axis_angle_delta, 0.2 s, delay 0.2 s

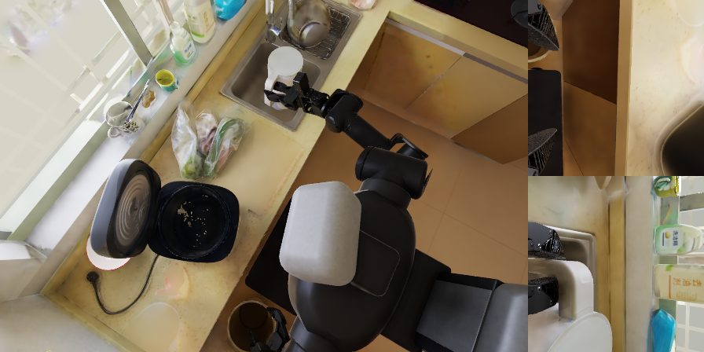R 479 -490 97, 92 -8 -38, -7 -100 4, 21. L 69 284 19, 60 -14 -79, -7 -99 13, 92. Camera 176 61 1050, 13 -22 -97, -86 -50 0

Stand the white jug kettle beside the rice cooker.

right position: -0.5 -0.1 2.9; rotation: -0.20 -0.67 0.72 1.9; gripper: 0.0
left position: 0.0 0.0 0.0; rotation: -0.03 -1.00 0.03 0.1
